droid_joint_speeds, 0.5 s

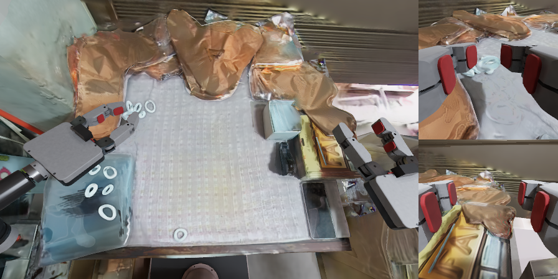R joints -132 45 -96 109 -112 -23 -31, 544 -459 148, 98 11 -19, 11 -99 -3, 106. L joints -95 -75 113 -68 65 -22 -74, 641 218 68, 75 -58 -31, -62 -78 -4, 37. Camera 329 0 623, 36 -6 -93, -4 -100 5

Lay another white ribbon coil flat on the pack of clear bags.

[0.00, 0.00, 0.00, 0.00, 0.00, 0.00, 0.00, 0.00, 0.10, 0.07, -0.02, -0.13, 0.00, 0.00, -0.03, 0.65]
